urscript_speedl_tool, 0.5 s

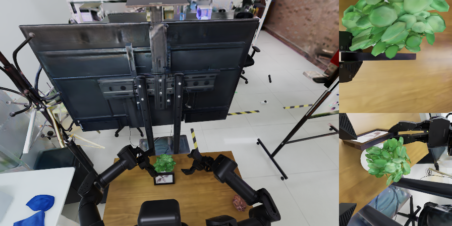R 96 1058 546, -63 70 34, 44 -4 90, 108. L -105 1142 502, 51 82 -24, 6 -31 -95, 15. Camera 1243, 0 71 70, 100 0 0

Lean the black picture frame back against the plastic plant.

speedl(in_tool([0.000, 0.000, 0.000, 0.00, 0.00, 0.00]), a=5) # right
rq_move(0) # right
speedl(in_tool([0.000, -0.001, 0.001, -0.01, 0.01, 0.02]), a=5) # left
rq_move(157) # left
